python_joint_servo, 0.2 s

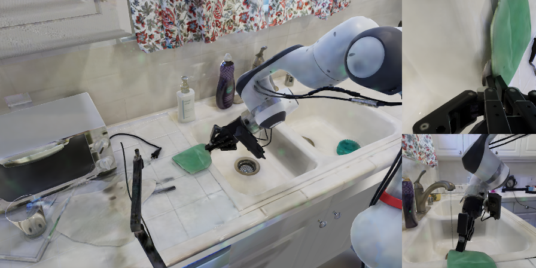R joints -1 29 27 -120 73 145 -43, 519 367 220, 0 77 -64, -2 64 77, 8. Camera -280 407 957, 77 -1 -64, -1 -100 0
arm.servo_j([-0.015, 0.507, 0.469, -2.102, 1.268, 2.537, -0.759])
arm.gripper.move(0.008)

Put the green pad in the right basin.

arm.servo_j([-0.072, 0.303, 0.448, -2.195, 1.198, 2.399, -0.645])
arm.gripper.move(0.000)
